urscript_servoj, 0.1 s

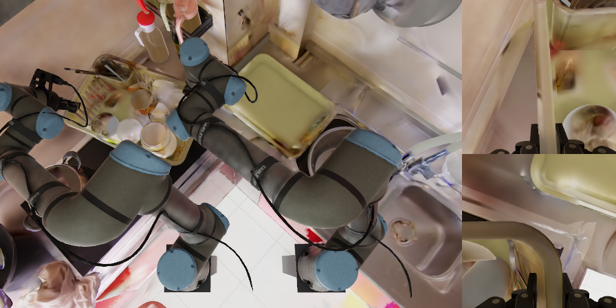R joints -43 -112 -82 -76 92 70, 526 157 210, -1 0 -100, -38 -93 0, 24. L joints -34 -108 -92 -63 67 77, 545 618 209, 39 -15 -91, -37 -93 0, 18. Camera 32 32 1218, 30 4 -95, 0 -100 -4
servoj([-0.7429, -1.9558, -1.4283, -1.3258, 1.5993, 1.2175]) # right
rq_move(184) # right
servoj([-0.5922, -1.8910, -1.6111, -1.1079, 1.1746, 1.3404]) # left
rq_move(203) # left

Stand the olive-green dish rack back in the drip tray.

servoj([-0.7405, -1.9532, -1.4220, -1.3335, 1.5961, 1.2185]) # right
rq_move(255) # right
servoj([-0.5919, -1.8868, -1.6032, -1.1210, 1.1740, 1.3420]) # left
rq_move(254) # left
